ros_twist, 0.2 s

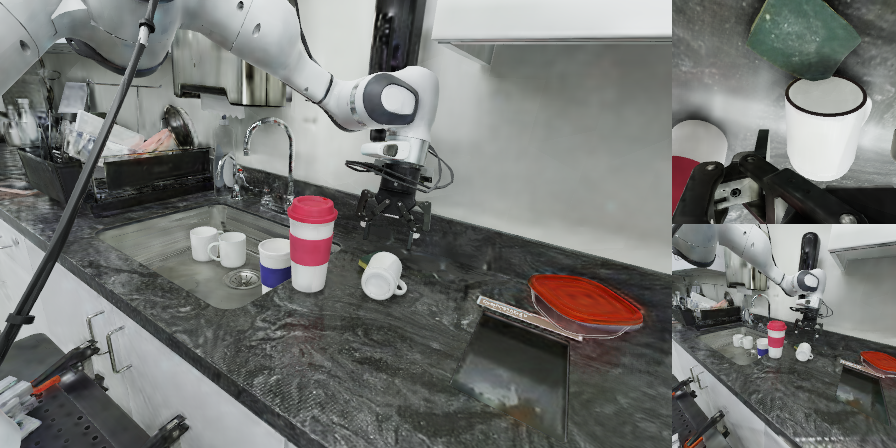R 619 -234 236, -25 -4 -97, 21 -98 -1, 87. Camera 11 -474 520, 80 48 -36, 54 -84 8

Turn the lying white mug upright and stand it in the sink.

twist: {linear: {x: -0.040, y: -0.011, z: -0.160}, angular: {x: 0.00, y: 0.00, z: 0.02}}
gripper: {position: 0.087}
